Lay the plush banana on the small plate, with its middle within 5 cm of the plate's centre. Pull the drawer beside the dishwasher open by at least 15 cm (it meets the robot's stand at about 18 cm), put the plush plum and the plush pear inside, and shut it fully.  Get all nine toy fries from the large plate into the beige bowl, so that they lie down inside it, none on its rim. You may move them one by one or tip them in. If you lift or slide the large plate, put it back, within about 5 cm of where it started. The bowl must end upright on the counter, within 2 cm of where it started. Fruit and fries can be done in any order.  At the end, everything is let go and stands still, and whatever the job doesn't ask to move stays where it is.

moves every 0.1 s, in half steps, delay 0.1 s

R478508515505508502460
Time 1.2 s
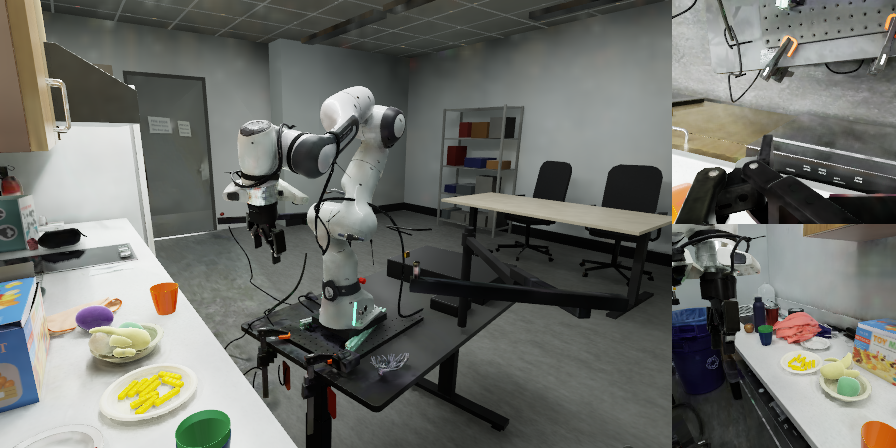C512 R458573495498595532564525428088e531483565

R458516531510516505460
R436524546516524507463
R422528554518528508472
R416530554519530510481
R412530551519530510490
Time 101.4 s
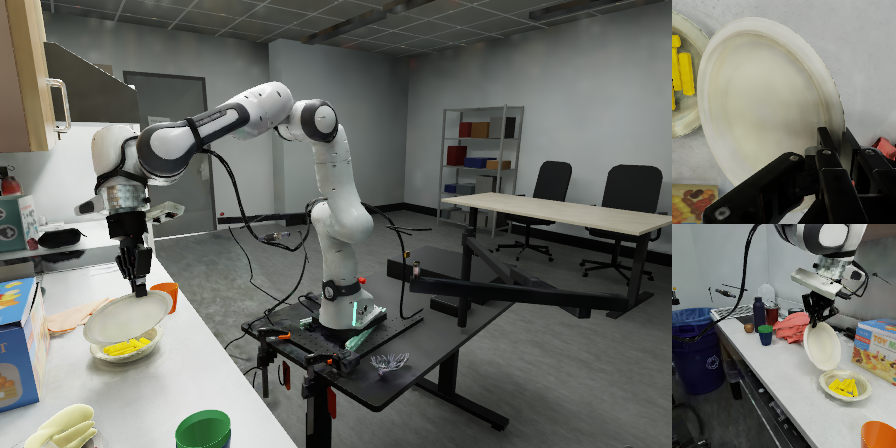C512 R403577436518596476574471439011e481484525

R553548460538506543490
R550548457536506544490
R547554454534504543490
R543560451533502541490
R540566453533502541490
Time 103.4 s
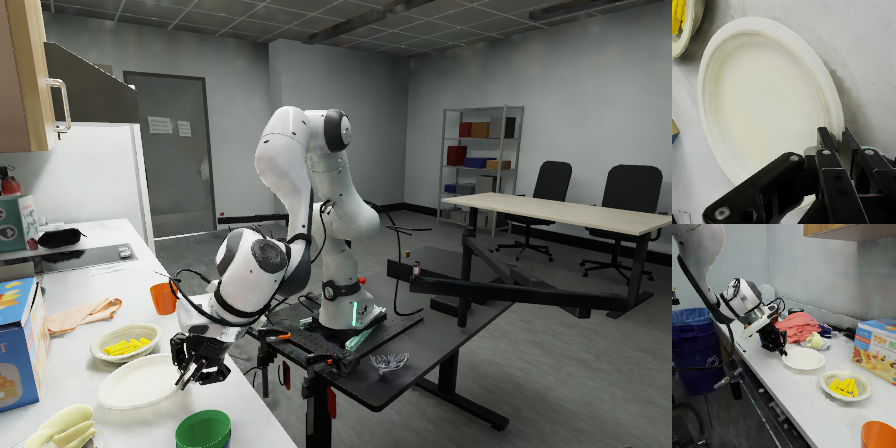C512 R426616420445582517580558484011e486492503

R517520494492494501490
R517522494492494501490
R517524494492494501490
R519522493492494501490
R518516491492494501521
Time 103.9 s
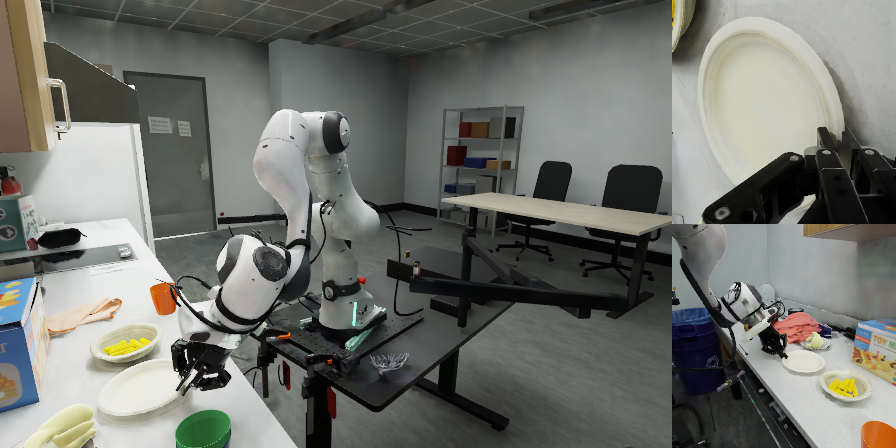C512 R426619420444581517580558485011e485494502

R518510491491494499521
R518508491491494499520
R517506494491496499512
R517504494491496499500
R517504494491496499500
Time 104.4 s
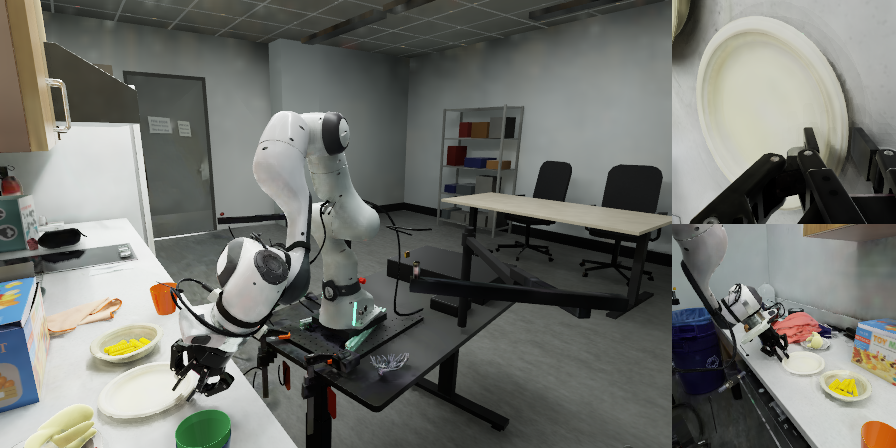C512 R426620420444581517580558485032e485494501

R514504497494496500500
R513502501
R512502504
R512502504
R510502505
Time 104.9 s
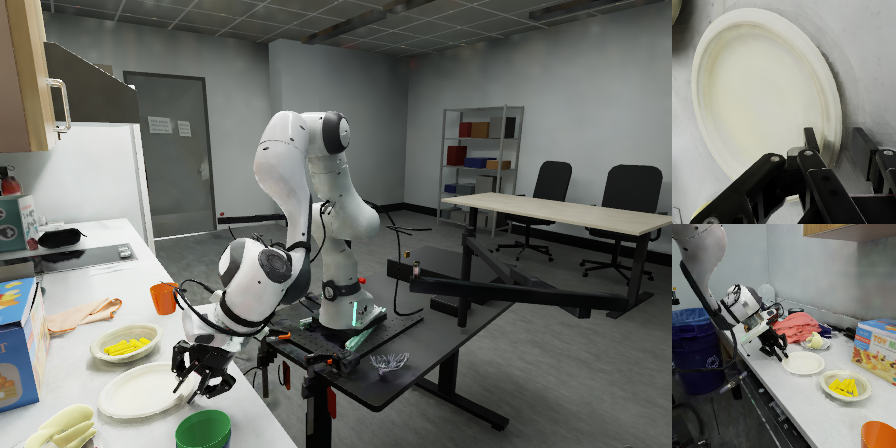C512 R427621419444582513580558485031e485494501

R507502506
R504502505
R501502504
R501502504
R501502504
R501502504
R501502504
R501502504
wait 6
R521490498
R541478495
R558450490
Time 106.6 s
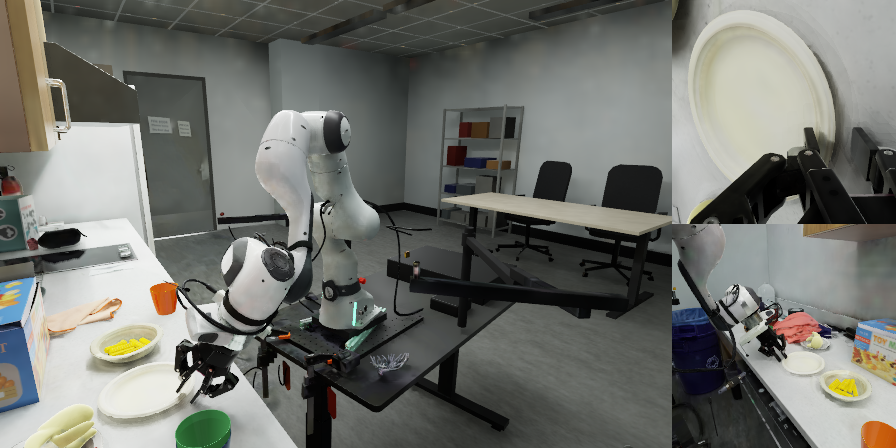C512 R429621419444582512580557485031e486493502

R566420487
R555384487501500502540
R539356489501500504540
R519348495501498504540
R506354498503498501540
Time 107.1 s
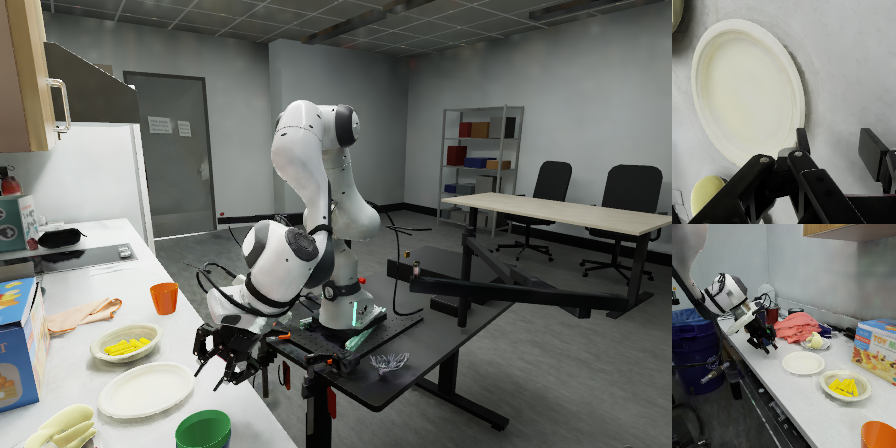C512 R440609417445582513581557484047e491489506

R498394501503498501537
R496432500503498501529
R497462497504498499520
R497478497504496499511
R496480495
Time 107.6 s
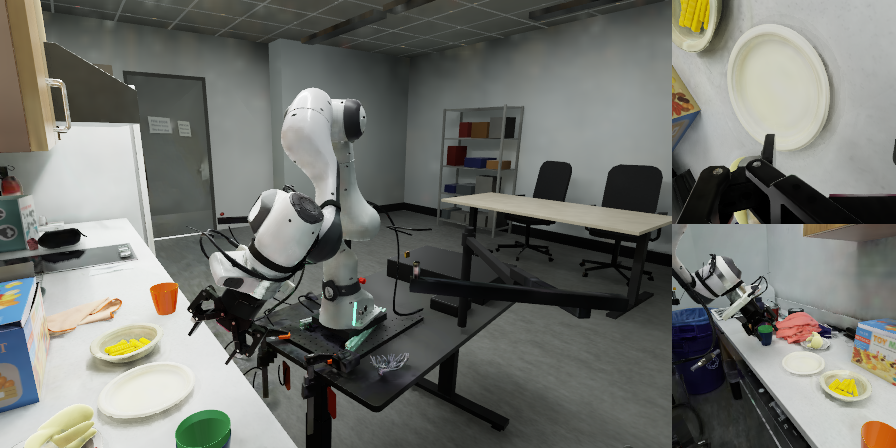C512 R441596418444582512580558483087e495485513

R495478493
R495478493
R495480493
R495484491
R495492493
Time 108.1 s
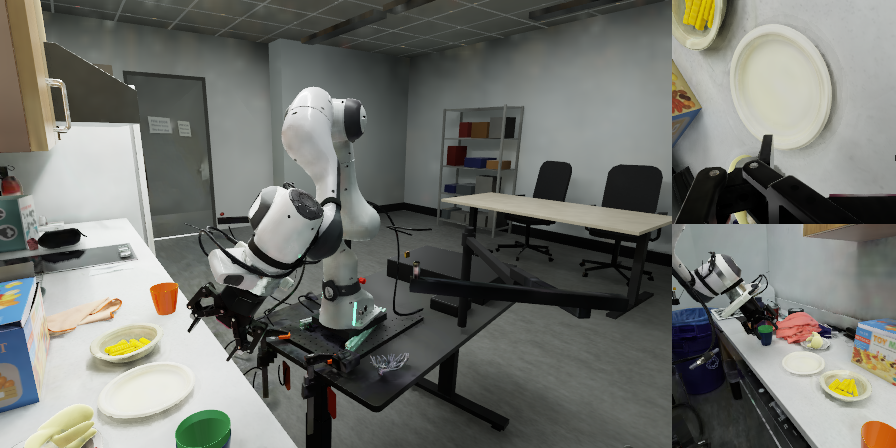C512 R441594418444582512580557485088e496484514

R499500496
R499504498
R501506497
R501506497
R499506498
R499506498
R499504498
R499504498
hold
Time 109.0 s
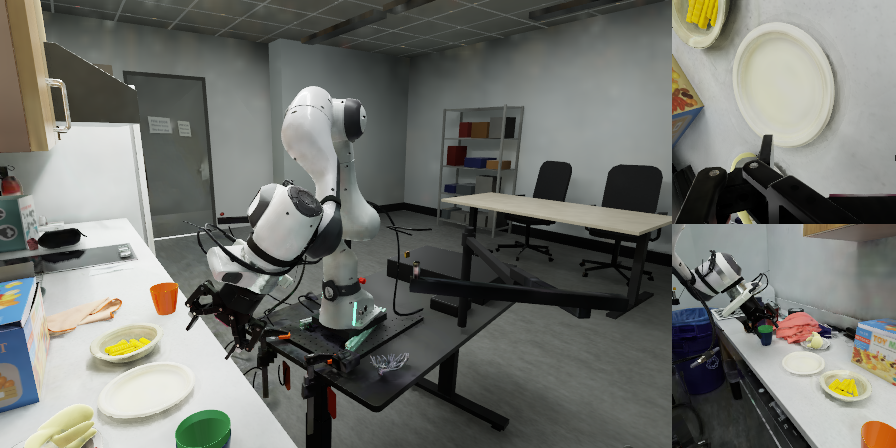C512 R440593417444582513581557485088e496484514

hold
hold
hold
hold
hold
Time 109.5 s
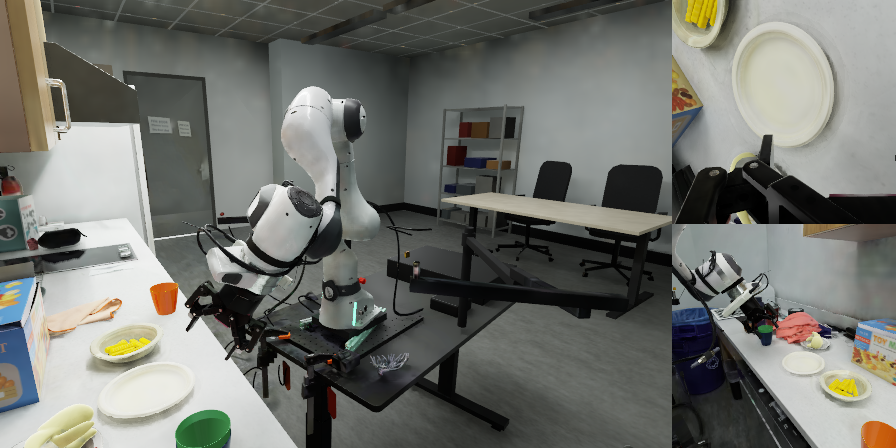C512 R440593417444582513581557485088e495484514

hold
hold
hold
hold
hold
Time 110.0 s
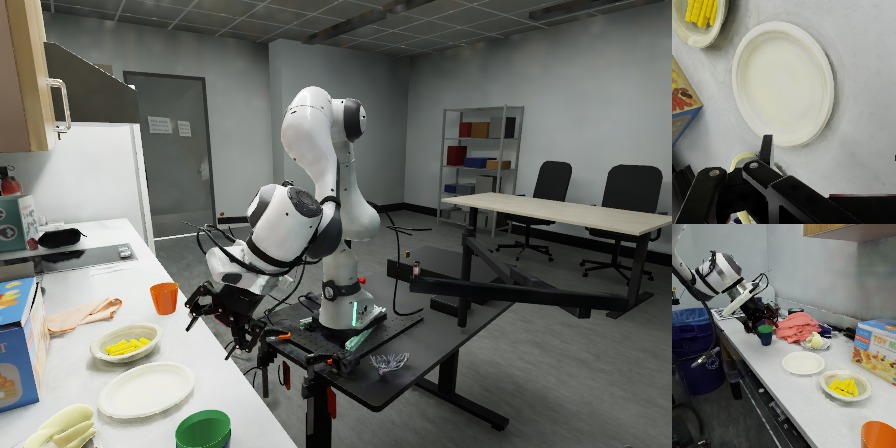C512 R440593417444582513581557485088e495484514

hold
hold
hold
hold
hold
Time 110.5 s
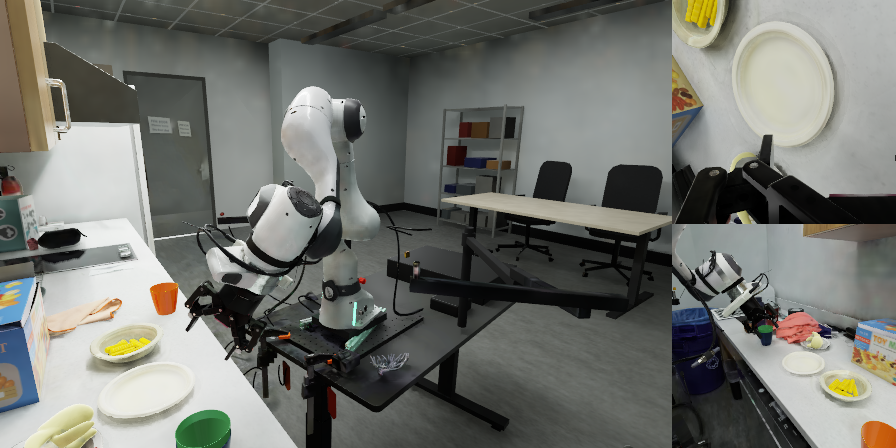C512 R440593417444582513581557485088e495484514

done
